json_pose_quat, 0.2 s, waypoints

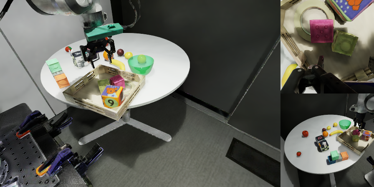R 516 84 150, 0 -3 -100, -97 24 -1, 79. Camera 206 -426 480, 55 50 -67, 66 -75 -2
{"arm": {"position": [0.516, 0.084, 0.150], "rotation": [0.009, 0.615, -0.788, 0.012], "gripper": 0.079}}

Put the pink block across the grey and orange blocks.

{"arm": {"position": [0.538, 0.049, 0.135], "rotation": [0.003, 0.623, -0.782, -0.002]}}
